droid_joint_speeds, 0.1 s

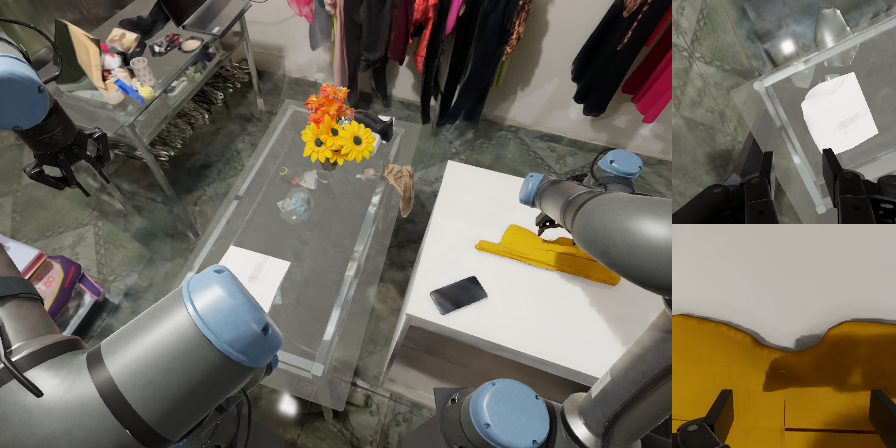R joints -110 -112 -110 -48 90 -2, 474 -620 117, 1 0 -100, -32 -95 0, 87. L joints -47 -75 -88 -107 90 -7, 357 457 503, -1 -1 -100, 76 -65 0, 36. Camera -95 -11 1031, 56 2 -83, 1 -100 -2

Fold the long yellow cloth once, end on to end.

[0.00, -0.02, -0.01, 0.04, 0.00, 0.04, 0.00, 0.00, 0.00, 0.00, 0.00, 0.00, 0.00, 0.59]
